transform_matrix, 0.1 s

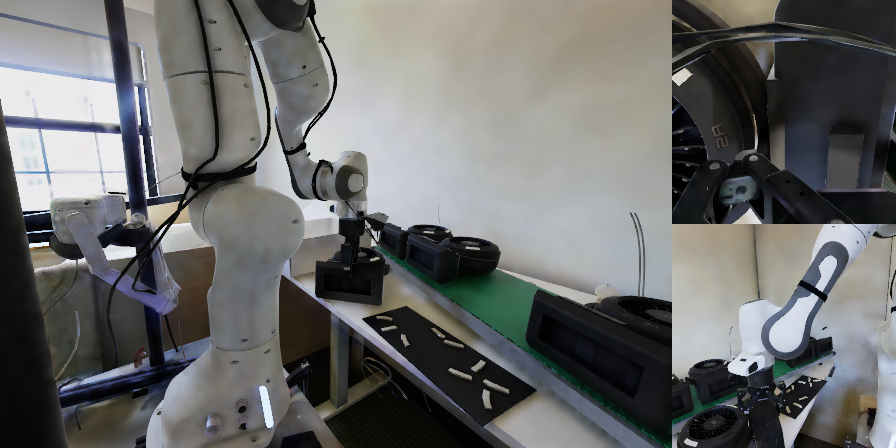R 343 208 82, -1 -1 -100, -70 -71 1, 78. Camera -75 -438 381, 48 85 -20, 87 -49 1
matrix: 0.713 -0.701 -0.005 0.343 -0.701 -0.713 -0.008 0.208 0.002 0.009 -1.000 0.082; gripper: 0.078

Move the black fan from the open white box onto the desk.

matrix: 0.708 -0.706 0.002 0.346 -0.706 -0.708 -0.002 0.207 0.003 0.000 -1.000 0.082; gripper: 0.065
